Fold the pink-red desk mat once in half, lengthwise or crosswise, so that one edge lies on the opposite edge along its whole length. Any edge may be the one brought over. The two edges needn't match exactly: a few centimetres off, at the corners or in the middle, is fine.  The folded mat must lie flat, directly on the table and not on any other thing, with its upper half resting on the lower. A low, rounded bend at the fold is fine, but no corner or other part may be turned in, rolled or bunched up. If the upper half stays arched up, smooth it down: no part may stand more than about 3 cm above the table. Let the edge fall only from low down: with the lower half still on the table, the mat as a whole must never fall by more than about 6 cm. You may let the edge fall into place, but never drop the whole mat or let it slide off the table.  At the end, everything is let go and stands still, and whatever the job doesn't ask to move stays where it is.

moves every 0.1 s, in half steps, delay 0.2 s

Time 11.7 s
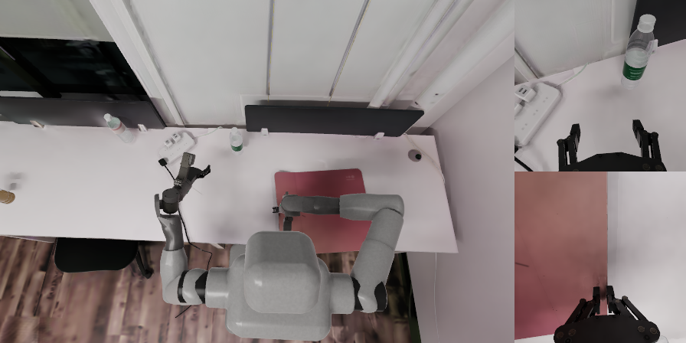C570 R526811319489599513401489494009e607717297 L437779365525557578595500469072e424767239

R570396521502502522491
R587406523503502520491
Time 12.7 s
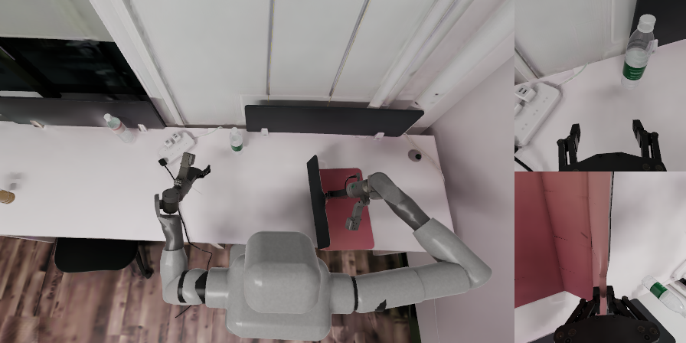C570 R572774325456589511410457492009e639699251 L437779365525557578595500469072e424767239

R629528512499504504491
R622544508
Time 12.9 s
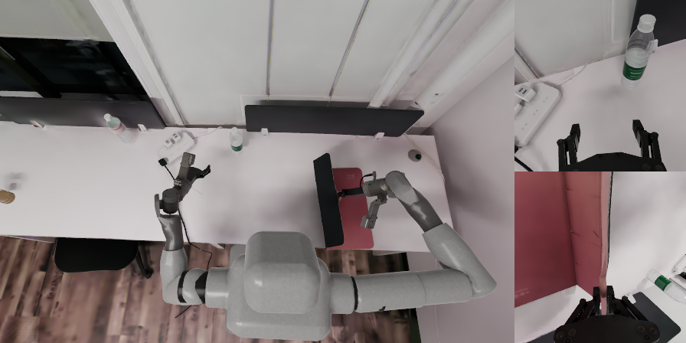C570 R585774326453588511412454493009e640699246 L437779365525557578595500469072e424767239

R617552507
R607568505
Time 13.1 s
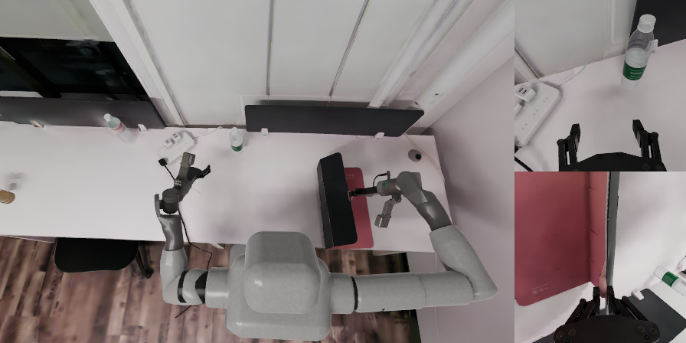C570 R598777328452587511412453493009e640700245 L437779365525557578595500469072e424767239

R597578506
R583592503
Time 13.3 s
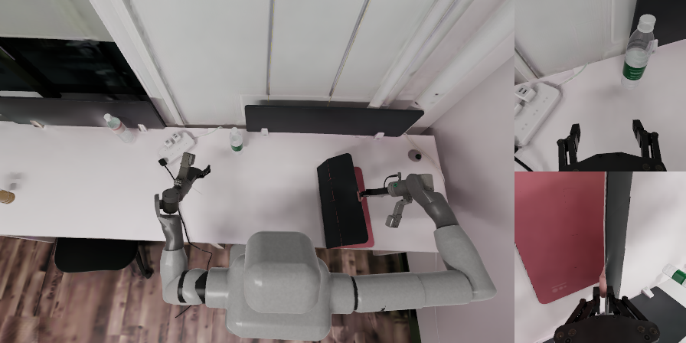C570 R610783328452587512412453493009e640700246 L437779365525557578595500469072e424767239

R575600501
R558600500e486544549
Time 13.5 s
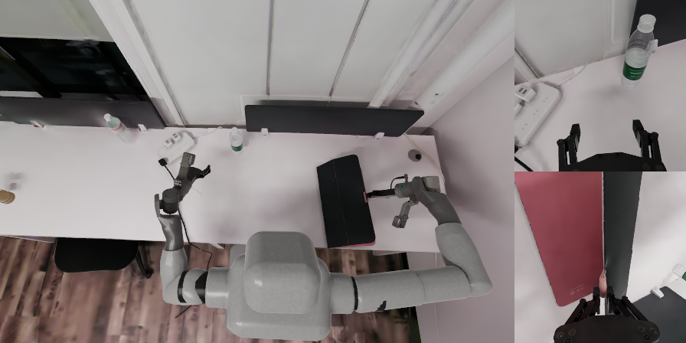C570 R620791329452587512412452494009e640702250 L437779365525557578595500469072e424767239

R545596497e483550548
R526584495
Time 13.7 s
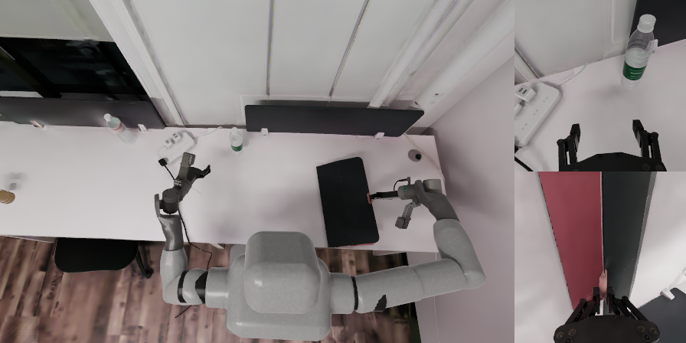C570 R627800330452587513412452494009e638705255 L437779365525557578595500469072e424767239

R521570494
R511552495
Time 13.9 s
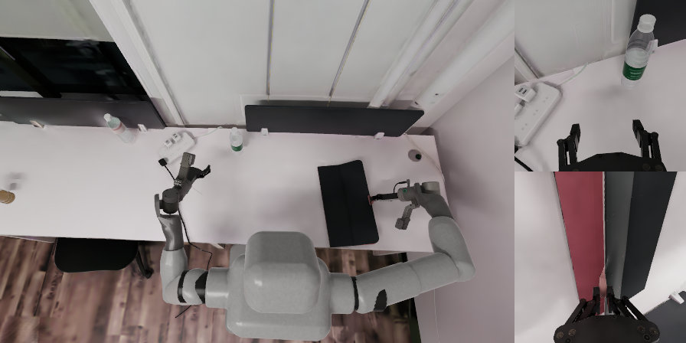C570 R630809330452587513412452494009e637709260 L437779365525557578595500469072e424767239

R505540495
R499522496
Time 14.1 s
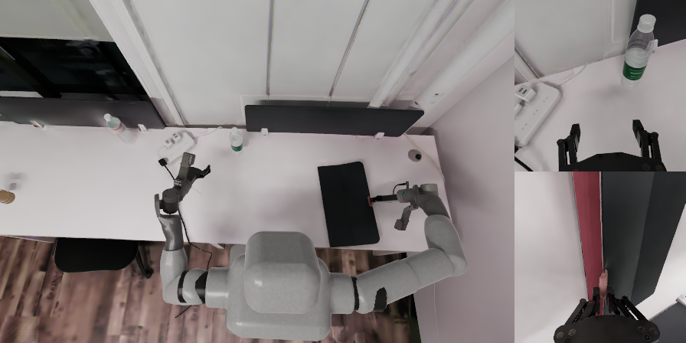C570 R632814330452587513412453494009e635712262 L437779365525557578595500469072e424767239

R497508495
R497502497
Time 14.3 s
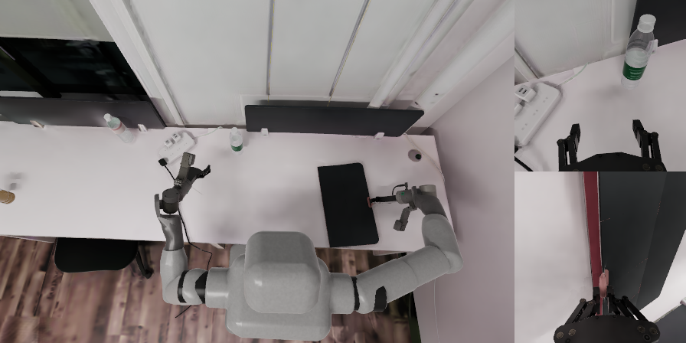C570 R633818330453587512412453494009e634714265 L437779365525557578595500469072e424767239

R497502497
hold
